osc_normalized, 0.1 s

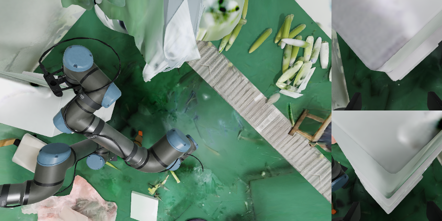R 470 191 812, -26 52 -81, 87 48 4, 87. L 317 623 808, 25 -23 -94, -84 -53 -9, 87. Camera 452 -213 1565, -10 0 -99, 1 -100 0

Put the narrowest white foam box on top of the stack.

[0.004, -0.006, 0.001, 0.000, 0.000, 0.000, -1.00, -0.007, 0.004, -0.001, 0.000, 0.000, 0.000, -1.00]
